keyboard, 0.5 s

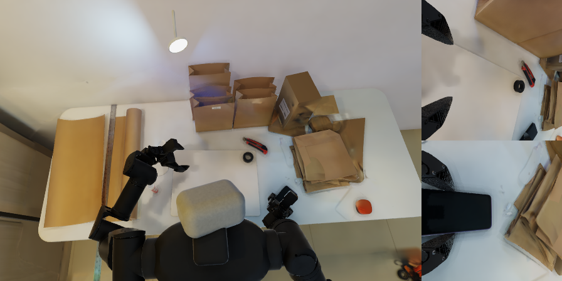R 348 1312 212, 40 82 41, 71 0 -70, 75. L -139 1203 417, 63 74 21, 32 0 -95, 92. Camera 1317, -2 92 39, 100 2 0

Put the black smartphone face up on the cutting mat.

R> a1 r27 x41
